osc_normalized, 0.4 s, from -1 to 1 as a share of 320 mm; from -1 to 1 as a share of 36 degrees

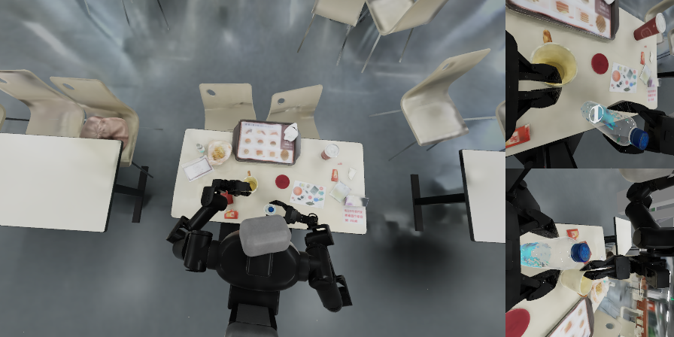R 200 -46 149, 15 87 -47, 99 -17 0, 62. L 289 70 117, -1 -59 -81, -100 0 1, 7. Camera 177 41 1452, 18 2 -98, 12 -99 0

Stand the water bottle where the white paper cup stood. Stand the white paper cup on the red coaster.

[0.000, 0.000, 0.000, 0.000, 0.000, 0.000, 0.53, 0.018, -0.053, -0.003, -0.024, -0.001, -0.041, 1.00]
